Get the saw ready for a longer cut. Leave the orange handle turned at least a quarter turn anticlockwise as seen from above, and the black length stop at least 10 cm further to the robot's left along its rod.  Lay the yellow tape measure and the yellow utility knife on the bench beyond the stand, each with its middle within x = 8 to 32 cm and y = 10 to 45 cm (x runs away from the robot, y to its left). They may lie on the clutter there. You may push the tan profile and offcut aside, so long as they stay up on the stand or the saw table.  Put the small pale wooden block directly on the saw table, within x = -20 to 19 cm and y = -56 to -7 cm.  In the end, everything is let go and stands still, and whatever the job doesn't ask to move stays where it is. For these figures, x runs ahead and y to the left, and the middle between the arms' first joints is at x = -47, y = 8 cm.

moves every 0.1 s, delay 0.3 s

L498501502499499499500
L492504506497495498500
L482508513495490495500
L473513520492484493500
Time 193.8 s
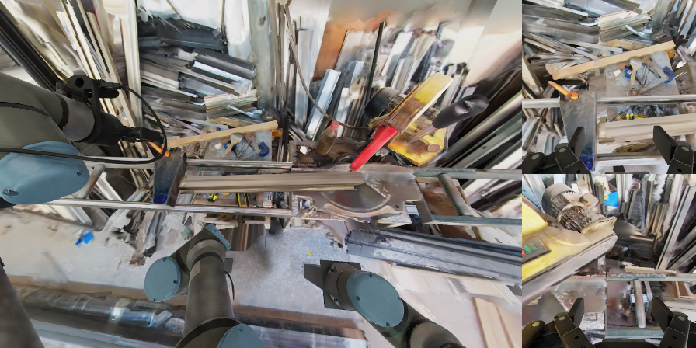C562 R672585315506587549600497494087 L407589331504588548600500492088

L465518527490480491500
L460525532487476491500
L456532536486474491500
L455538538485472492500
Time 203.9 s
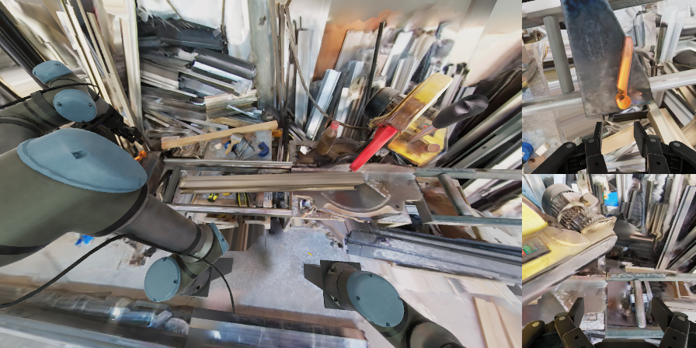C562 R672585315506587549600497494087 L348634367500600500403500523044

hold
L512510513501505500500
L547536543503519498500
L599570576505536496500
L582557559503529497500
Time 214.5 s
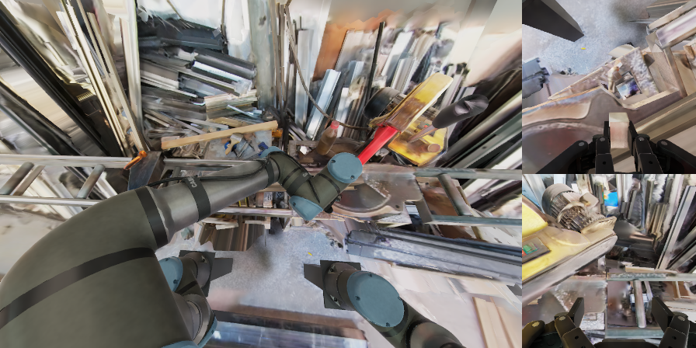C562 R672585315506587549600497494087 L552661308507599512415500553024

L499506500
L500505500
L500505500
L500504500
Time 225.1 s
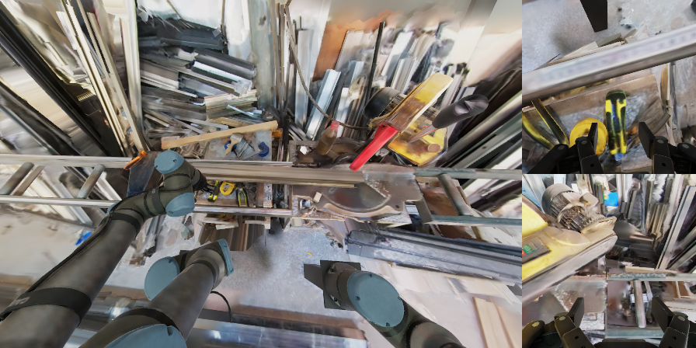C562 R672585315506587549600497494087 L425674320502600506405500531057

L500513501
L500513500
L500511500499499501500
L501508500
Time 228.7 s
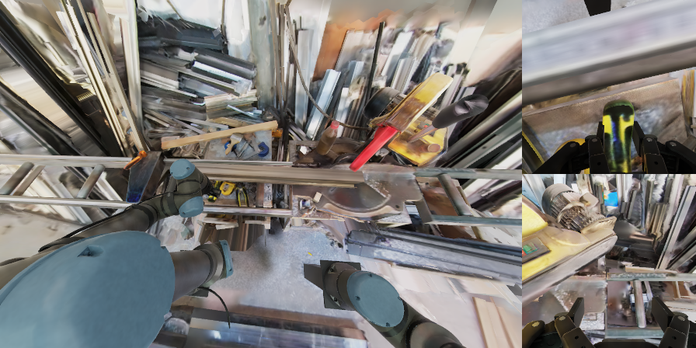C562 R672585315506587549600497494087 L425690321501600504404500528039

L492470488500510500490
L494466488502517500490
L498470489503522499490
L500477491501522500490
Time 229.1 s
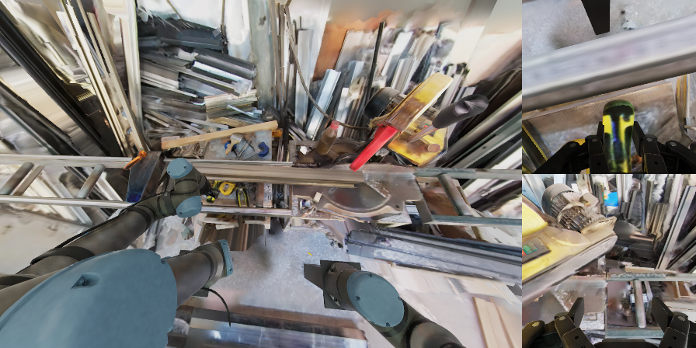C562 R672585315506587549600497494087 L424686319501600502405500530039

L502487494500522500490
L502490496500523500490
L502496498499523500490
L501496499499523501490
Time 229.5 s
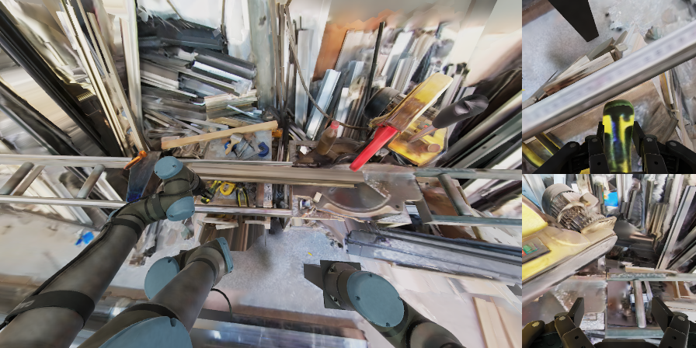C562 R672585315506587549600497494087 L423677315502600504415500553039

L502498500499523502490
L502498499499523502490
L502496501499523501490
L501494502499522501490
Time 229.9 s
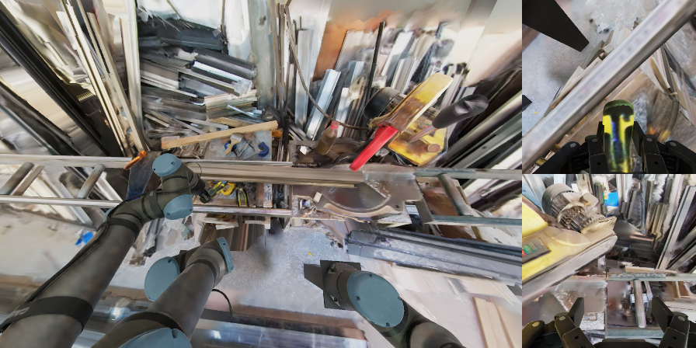C562 R672585315506587549600497494087 L424675314502600502434500575039

L501488504500520500490
L502484504500518500490
L501477506500515499490
L502473507500513499490
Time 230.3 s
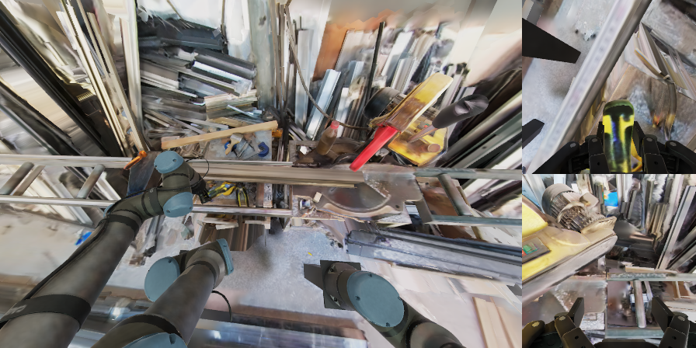C562 R672585315506587549600497494087 L425673314501600501458500591039

L501468508500511499490
L502465508501509499490
L501462509501508499490
L502461509501508498490
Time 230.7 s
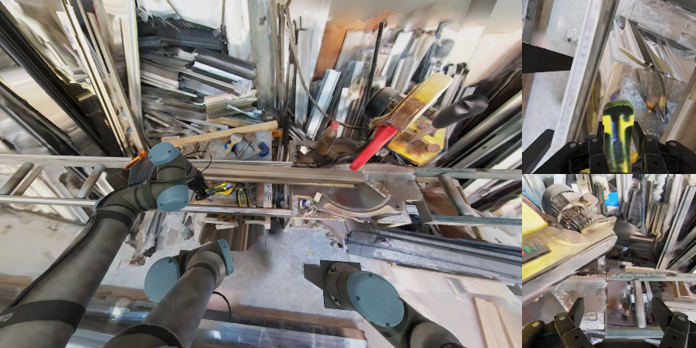C562 R672585315506587549600497494087 L425665316502600500475500597039

L501474506500505499490
L501489502
hold
hold
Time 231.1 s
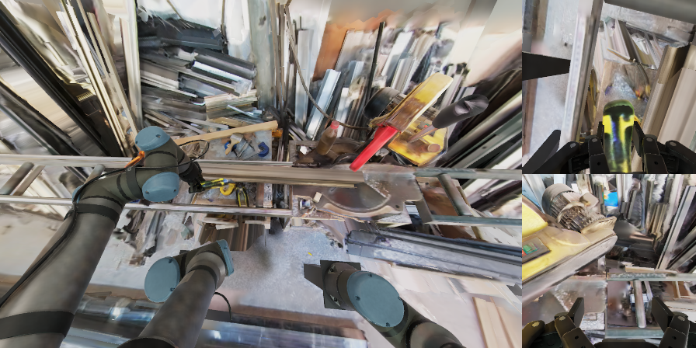C562 R672585315506587549600497494087 L426652319504600501486500599039

hold
L498499505
L492496520500501500490
L484492542500502500490
L475492563500503500490
L469497578500503500490
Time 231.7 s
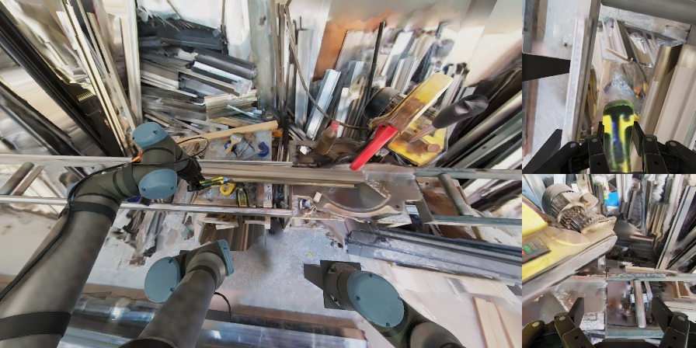C562 R672585315506587549600497494087 L425651321504600500486500599039

L464505588500504500490
L461514593500504500490
L460522592500504500490
L462530585500504500490
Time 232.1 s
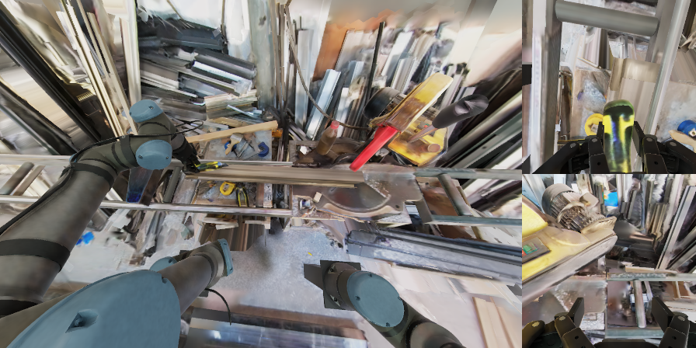C562 R672585315506587549600497494087 L416649343504600500490500599039

L466533573500503500490
L473530556500503500490
L483521535
L492510515
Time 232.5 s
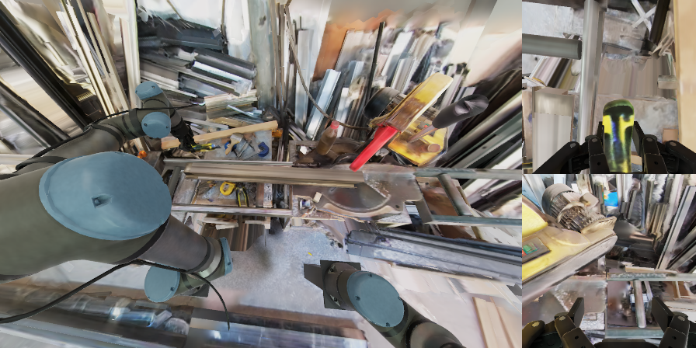C562 R672585315506587549600497494087 L402657375504600500495500600039

L498502503
hold
hold
hold
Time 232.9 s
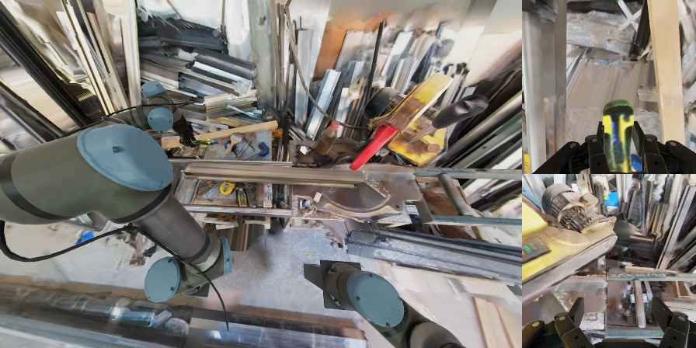C562 R672585315506587549600497494087 L397663387504600500497500600039

L500506500500498500490
L500512500500495501490
L501517499500493501490
L502518499500494501490
L502518499500494501490
L502518499500494501490
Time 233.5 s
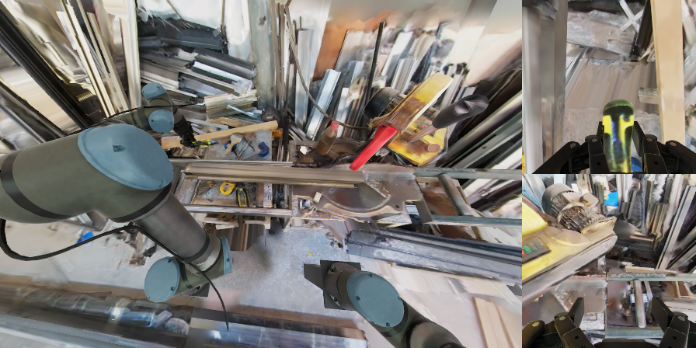C562 R672585315506587549600497494087 L397666387503600500493500600038

L502513499499495500490
L502513499499496500490
L502514499499497500490
L503518499500496501490
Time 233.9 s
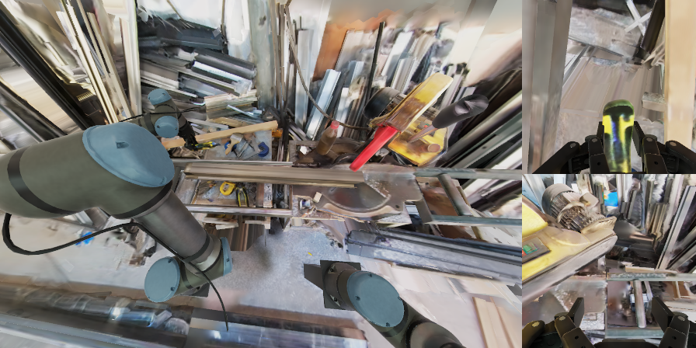C562 R672585315506587549600497494087 L397671386502600501486500599038

L503518499500496501490
L504518499500495501490
L503515498500496501490
L504514498
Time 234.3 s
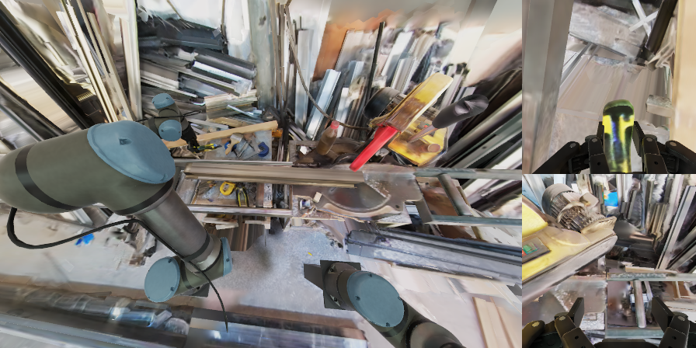C562 R672585315506587549600497494087 L398676386501600500481500598038

L504513498500501500490
L504513499
L504511499
L504510499499501500490
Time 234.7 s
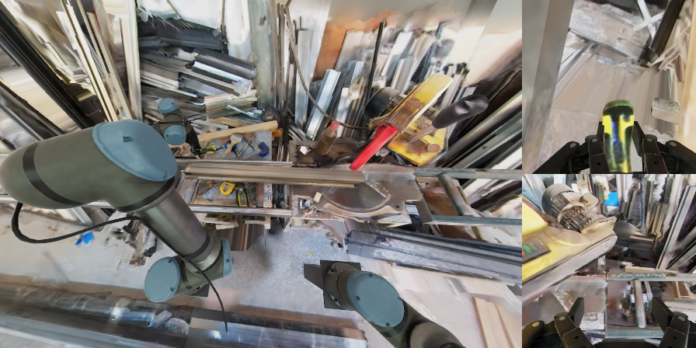C562 R672585315506587549600497494087 L399681386500600501477499597038

L504510498
L503509499500502500490
L502506500
L503505499500502500490
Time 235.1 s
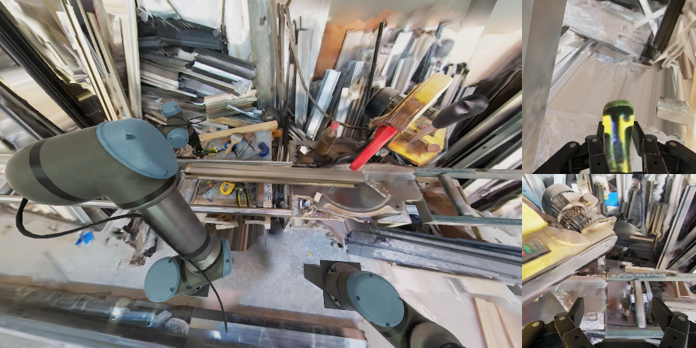C562 R672585315506587549600497494087 L400685385500600500479500598038

L504505499499503499490
L505505498500504499490
L504505499500504499490
L504504499500503499490
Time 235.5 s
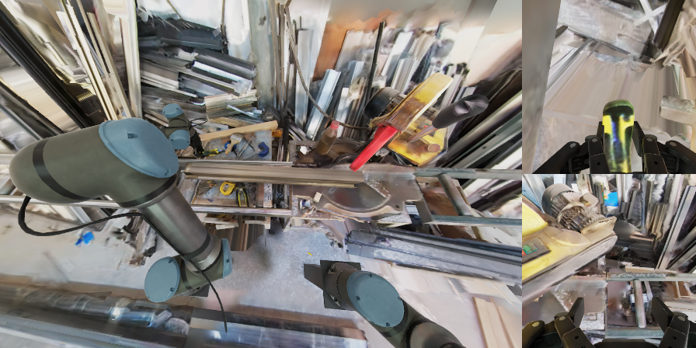C562 R672585315506587549600497494087 L401687385500600500481500598038

L504503500500503499490
L504503499500503499490
L503503499
L503503500500502499490
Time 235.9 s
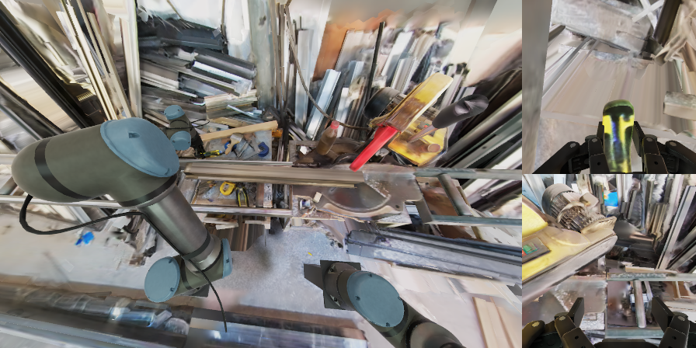C562 R672585315506587549600497494087 L402688385501600500485500599038

L503503500
L503503500500503499490
L503503499500503500490
L503503499500504500490
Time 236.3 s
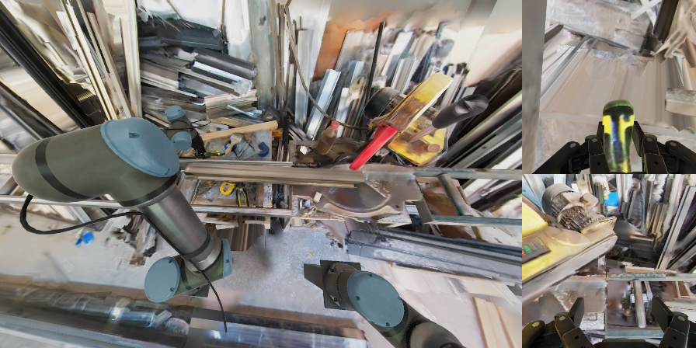C562 R672585315506587549600497494087 L403689384502600500488500599038

L503502499500503499490
L503502499500503499490
L504502499500503499490
L503502499500503499490
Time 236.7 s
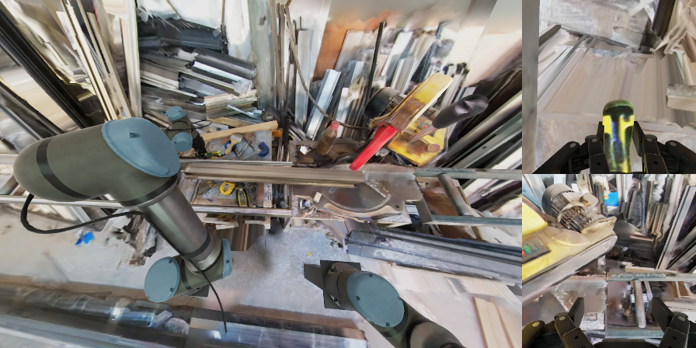C562 R672585315506587549600497494087 L404689384502600500491500600038

L503502500500503499490
L502502499
L501502499
hold
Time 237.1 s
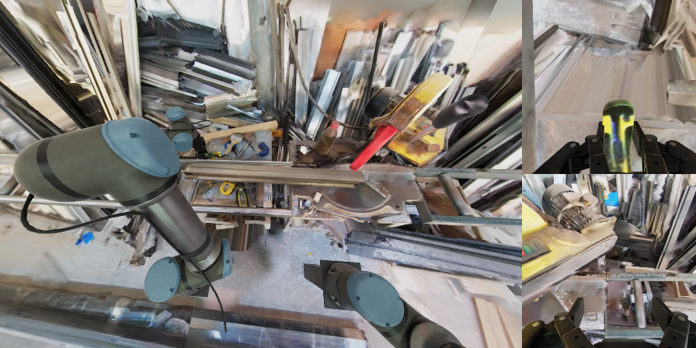C562 R672585315506587549600497494087 L405690384504600501495500600038

hold
hold
L501501500500501500514
L501500500500501500513
L500500500500501500513
